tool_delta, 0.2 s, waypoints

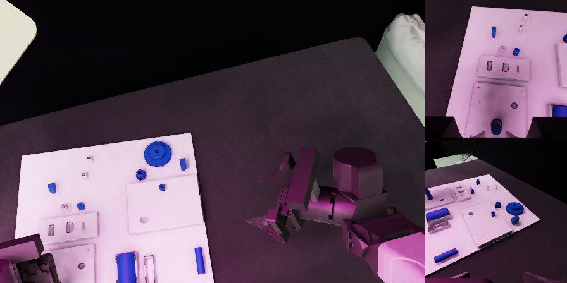R 93 661 217, -86 42 30, 33 0 94, 73. L -269 689 67, -17 78 60, 97 1 26, 28. Camera 769, 1 89 46, 100 -1 0

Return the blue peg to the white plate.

R500500500500500500501 L502500497500501500501
